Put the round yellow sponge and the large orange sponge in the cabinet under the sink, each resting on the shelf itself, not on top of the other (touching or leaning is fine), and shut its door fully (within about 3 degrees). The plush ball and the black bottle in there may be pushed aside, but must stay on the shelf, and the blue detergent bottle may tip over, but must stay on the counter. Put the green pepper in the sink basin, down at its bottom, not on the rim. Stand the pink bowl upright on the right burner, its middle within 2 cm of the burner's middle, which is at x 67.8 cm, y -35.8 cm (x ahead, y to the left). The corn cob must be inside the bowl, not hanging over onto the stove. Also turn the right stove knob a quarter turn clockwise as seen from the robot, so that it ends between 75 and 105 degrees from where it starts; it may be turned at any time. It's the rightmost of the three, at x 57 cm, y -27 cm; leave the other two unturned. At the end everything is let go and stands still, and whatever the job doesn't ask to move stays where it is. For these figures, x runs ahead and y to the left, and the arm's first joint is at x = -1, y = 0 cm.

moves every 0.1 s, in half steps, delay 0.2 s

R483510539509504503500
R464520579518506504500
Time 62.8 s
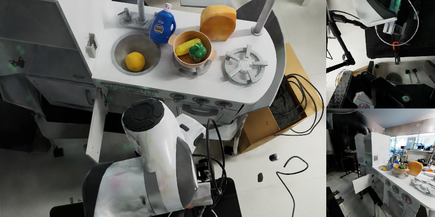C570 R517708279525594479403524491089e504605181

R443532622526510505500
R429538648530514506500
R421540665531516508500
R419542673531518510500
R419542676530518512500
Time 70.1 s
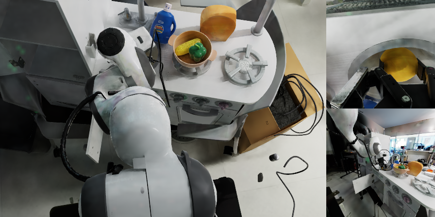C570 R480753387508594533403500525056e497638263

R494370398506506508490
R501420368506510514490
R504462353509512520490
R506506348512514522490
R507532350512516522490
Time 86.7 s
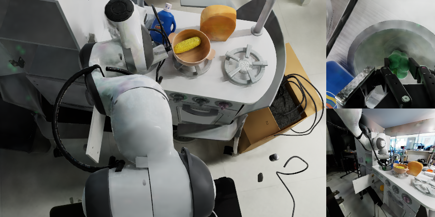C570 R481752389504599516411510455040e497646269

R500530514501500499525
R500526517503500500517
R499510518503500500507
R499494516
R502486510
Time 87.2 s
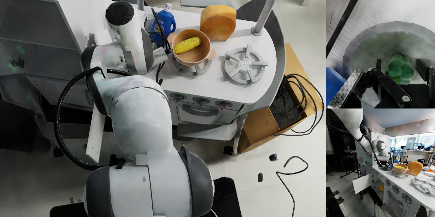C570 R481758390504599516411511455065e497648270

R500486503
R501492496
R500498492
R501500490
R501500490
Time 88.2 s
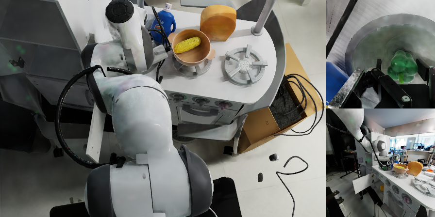C570 R481756391504599516411511455065e497649270

R498496496
R498496496
R501498496
R501498496
R501500496
R501502496
R501502496
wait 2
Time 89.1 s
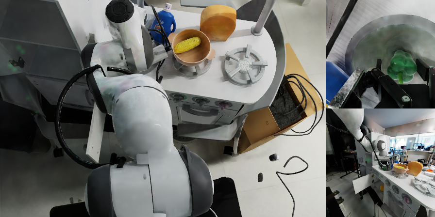C570 R481756391504599516411511455065e497649270

hold
hold
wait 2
R497468497
R497436492
R501388482503508500500
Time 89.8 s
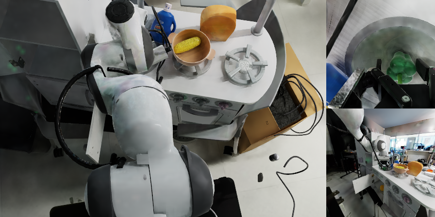C570 R481754391504599516411511455065e497646268

R506352473500514500500
R535340472503538500500
R557340477504560501500
R587372489510582504500
R608404503514598505500
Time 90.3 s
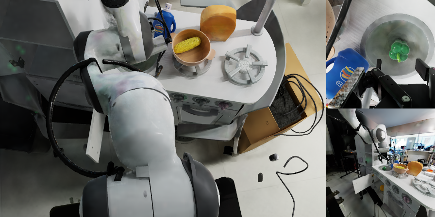C570 R484730390506598519406511469065e498637263

R614434514519606507500
R611452525520610508500
R607464535523610511509
R605466547527610512509
R602472561531610513513
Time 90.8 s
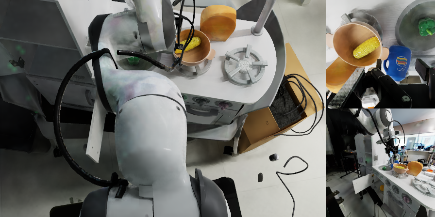C570 R507715391517596523407508535067e500631258

R601480574534608513506
R597500586537604513512
R596516594537598513507
R570536589530572509509
R546550582523548505500
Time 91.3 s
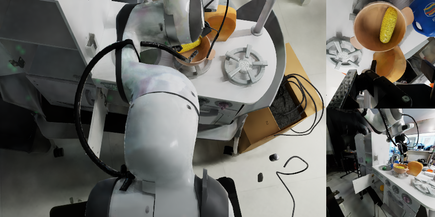C570 R532711398527593526457487590087e501636262

R516540567514524502500
R499526554510510501500
R488508544507502501500
R486498539506500500500
R485496533
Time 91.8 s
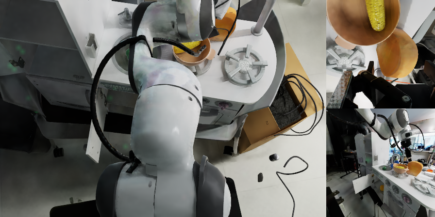C570 R538717403531591527472482594089e502644268

R485500530
R488500524
R489494520
R491486516
R495482509
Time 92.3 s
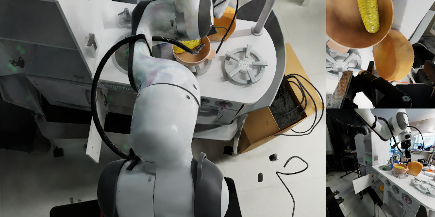C570 R537719406530591528473480594089e502647269

R497486503
R501492499
R503498497
R503502494
R501502496
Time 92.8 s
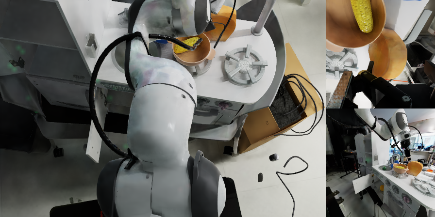C570 R536717408531591529472479594089e501648270

R501502496
R501502496
R501502496
R501502496
R501502496
R500502497
hold
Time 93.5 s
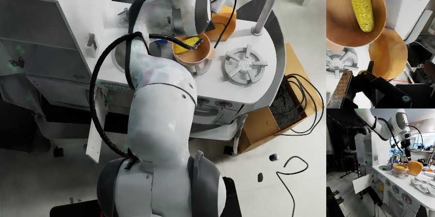C570 R537717408531591529472480594089e502648270

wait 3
R503516506501502501500
R509532514501506501500
R513548521501508501500
R519558529503508500500
R519560535503506500500
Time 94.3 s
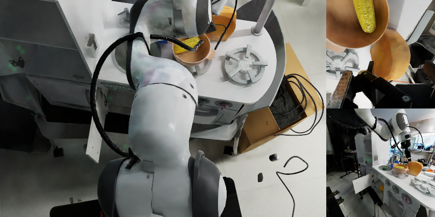C570 R538720407530591527473481594089e502650271

R518556539506506500500
R517550541506504500500
R515544539507504498500
R510530537507504498500
R504518531507504498500
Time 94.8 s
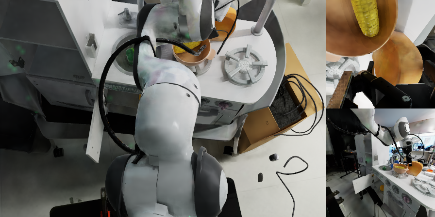C570 R541730409531592525474482595089e504656274

R498506528507504501500
R496502524507504501500
R496496521506504500460
R495494517506504500460
R495496514506504500460
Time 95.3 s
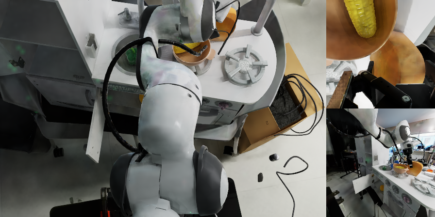C570 R542732411531591526474481595085e505660275

R496496513503504500460
R497496511503502500460
R497496511503502500460
R497500509503502500460
R497502509503502500460
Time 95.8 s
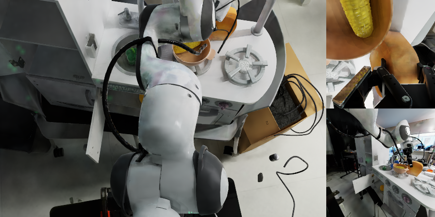C570 R542731412531591527474480595047e505661275

R497502509503502500460
R499502507503502500460
R500502506
hold
hold
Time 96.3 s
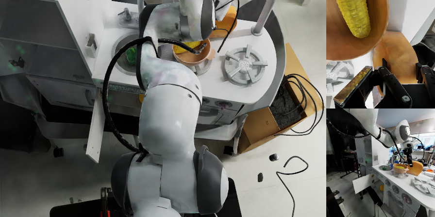C570 R542731412531591528475479595046e505661275

hold
hold
hold
hold
hold
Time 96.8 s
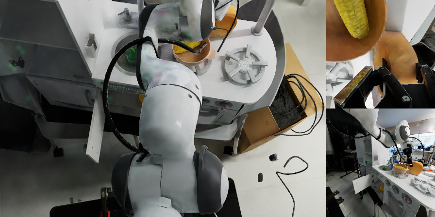C570 R541731413531591528476479595046e505661276

R501464496
R501428490503500497490
R502382483
R502348472503500497460
R494340451500498497461
R487350432497494497461
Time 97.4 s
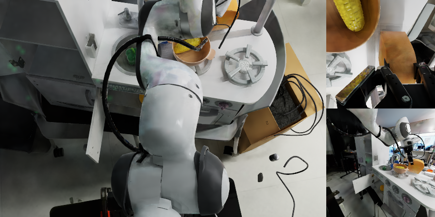C570 R542721414532589531475476594040e505657274

R472380399491486497461
R461404372486480498490
R450436343483472498490
R440458322482466499490
R429480298480458498490
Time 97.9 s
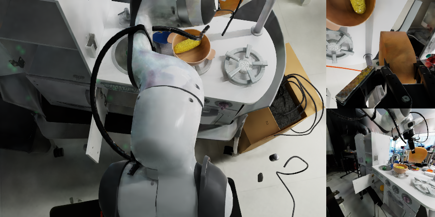C570 R538698406533588534469476592040e502639264

R420496282479452499490
R410510272479450502490
R403522268480448503490
R396538275482446505490
R391550284483446503490
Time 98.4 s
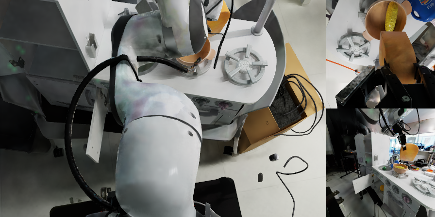C570 R524695380528591532446487583040e500618242

R386568301485446505490
R385582316487448505490
R387602340489450506490
R389614359490454507490
R393628383492458506490
